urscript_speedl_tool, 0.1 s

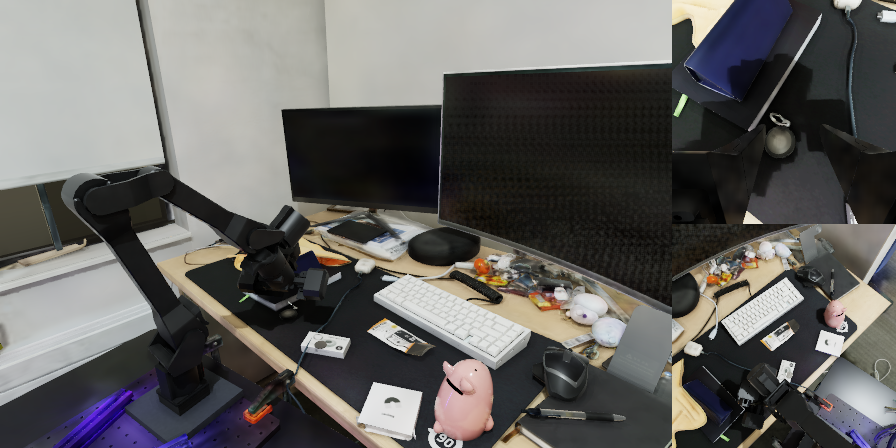R -118 449 807, 16 80 58, 96 1 -27, 51. Camera 508, -2 33 94, 100 5 0

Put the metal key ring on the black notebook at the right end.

speedl(in_tool([-0.017, -0.019, 0.004, 0.07, -0.01, -0.09]), a=5)
rq_move(105)
